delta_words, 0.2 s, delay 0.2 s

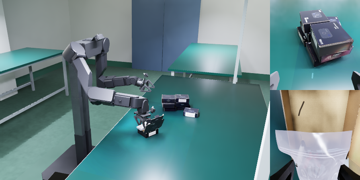R 49 787 1465, 2 100 -6, 59 -6 -80, 57. L 141 708 1968, 88 35 -32, -35 0 -94, 99. Camera 851, 0 34 94, 100 0 0

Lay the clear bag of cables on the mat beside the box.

R left 36 up 9 near 34 cw 1 tipright 2 close 5
